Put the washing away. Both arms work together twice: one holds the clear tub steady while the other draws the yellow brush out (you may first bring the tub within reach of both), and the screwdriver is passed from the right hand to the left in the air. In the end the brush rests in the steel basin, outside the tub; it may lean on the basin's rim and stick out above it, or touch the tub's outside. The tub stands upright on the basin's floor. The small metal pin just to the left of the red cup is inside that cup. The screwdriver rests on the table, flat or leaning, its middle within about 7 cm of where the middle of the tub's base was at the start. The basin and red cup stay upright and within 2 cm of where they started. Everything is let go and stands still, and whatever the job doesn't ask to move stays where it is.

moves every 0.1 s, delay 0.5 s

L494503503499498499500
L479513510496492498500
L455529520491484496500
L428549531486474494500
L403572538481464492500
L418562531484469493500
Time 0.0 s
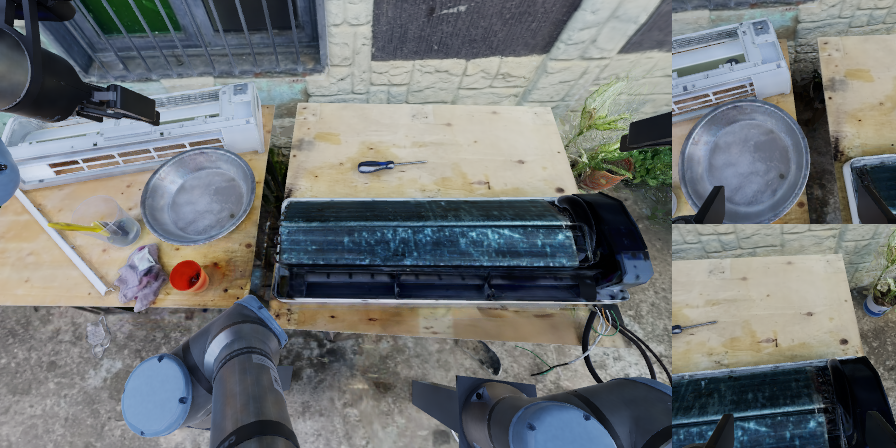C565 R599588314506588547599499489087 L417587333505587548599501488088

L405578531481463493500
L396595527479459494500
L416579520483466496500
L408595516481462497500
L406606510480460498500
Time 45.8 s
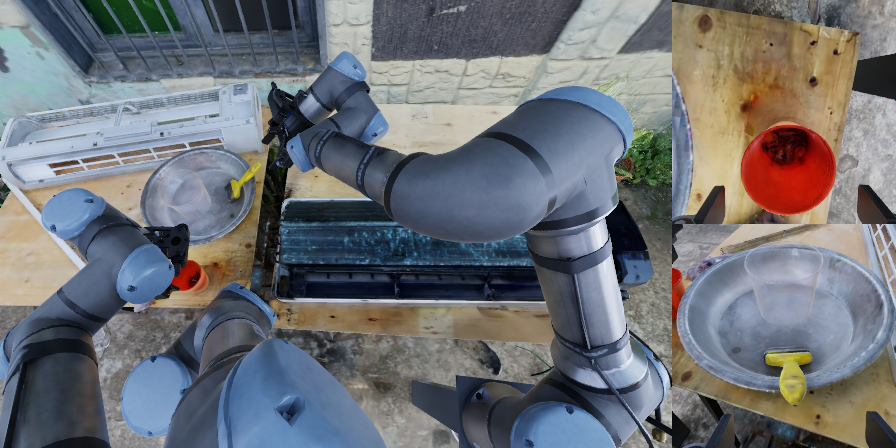C565 R444668374429567477470501595087 L396675298497600500512501401087

R632508503507506464500
R606504501505504471500
R605500498505503472500
R597496495504502474500
R589494494503502476500
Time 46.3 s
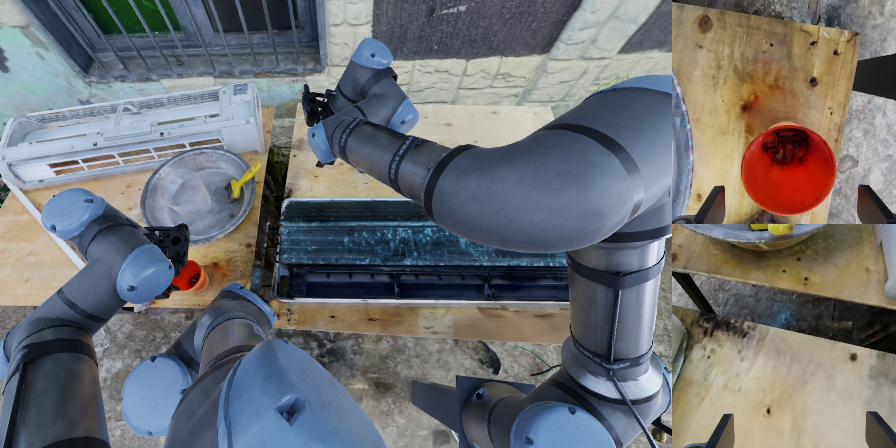C565 R477676381456589491481500598087 L396675298497600500512501401087

R572494494502501481500
R549495495502501487500
R529496497501500493500
R515497498501500496500
R507498499
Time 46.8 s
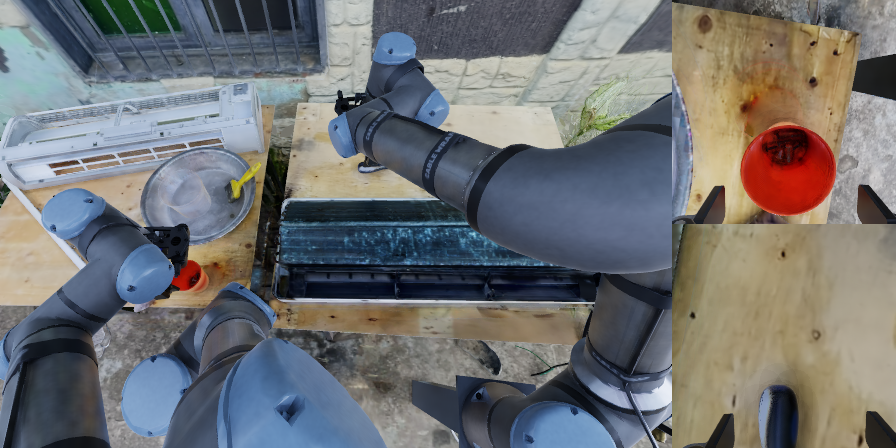C565 R514678381489599499486500599087 L396675298497600500512501401087

R504498499
R502498499
hold
hold
hold
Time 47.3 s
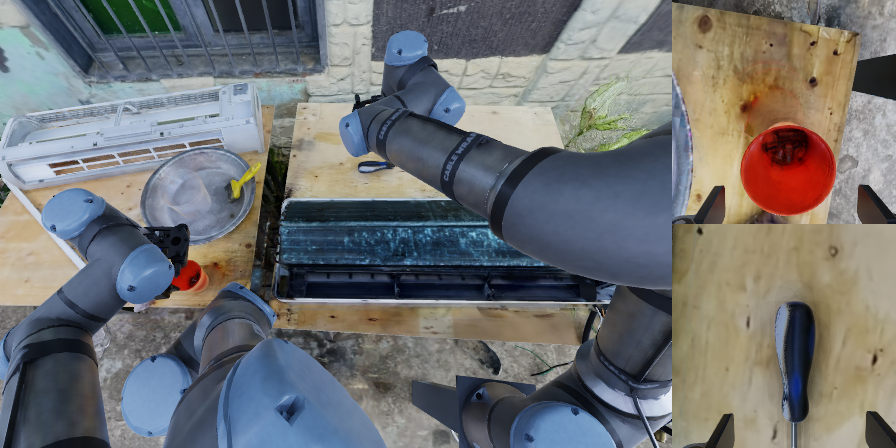C565 R525677380500600500486500599087 L396675298497600500512501401087

hold
hold
hold
R499515501
R500542501
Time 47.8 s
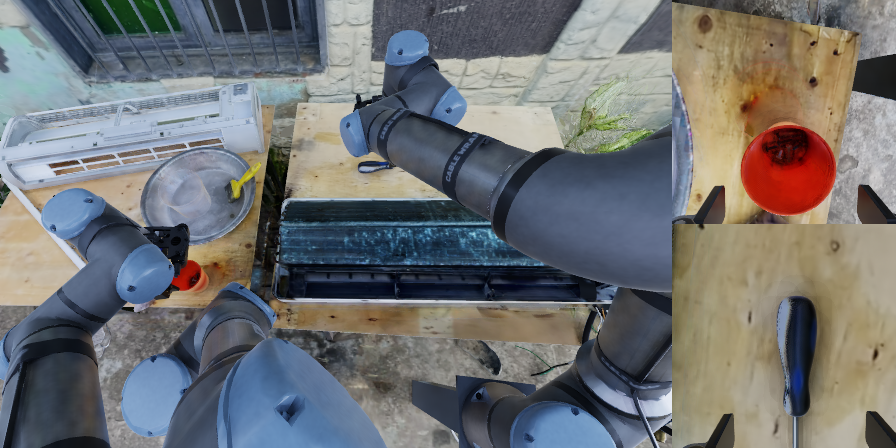C565 R526676380500600500486500599087 L396675298497600500512501401087

R500555501
R500551500
R501537500
R501522500
R501512500
R501507500
R501505500
R500503500
hold
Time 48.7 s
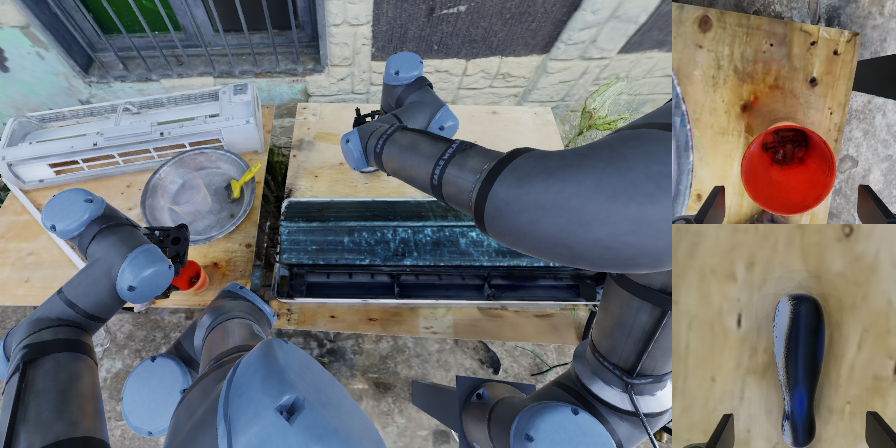C565 R526688380500600501486499599087 L396675298497600500512501401087

hold
hold
hold
hold
R500499500500501500460
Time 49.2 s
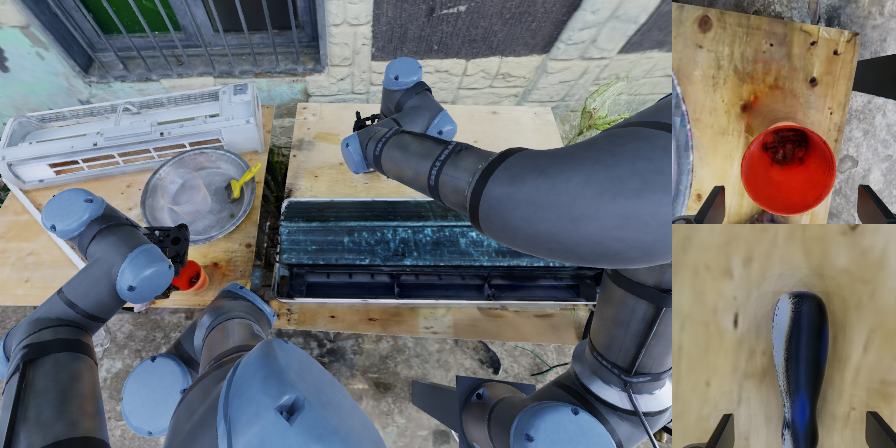C565 R526690380500600500486500599087 L396675298497600500512501401087

R500499500500501500460
R500499500500501500460
hold
R500499500500500500460
R500500500500500500460
R500500500500500500460
